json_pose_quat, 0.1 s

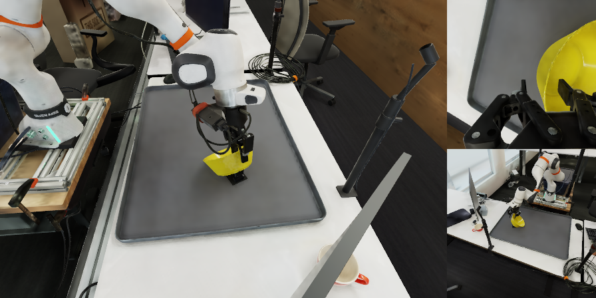R 648 -268 132, 13 -27 -96, -42 86 -30, 50. Camera 561 -776 674, 5 70 -71, 100 -8 0
{"arm": {"position": [0.648, -0.268, 0.132], "rotation": [0.033, -0.220, 0.964, -0.145], "gripper": 0.050}}

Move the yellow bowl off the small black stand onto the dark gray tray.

{"arm": {"position": [0.650, -0.268, 0.130], "rotation": [0.037, -0.220, 0.964, -0.146], "gripper": 0.011}}
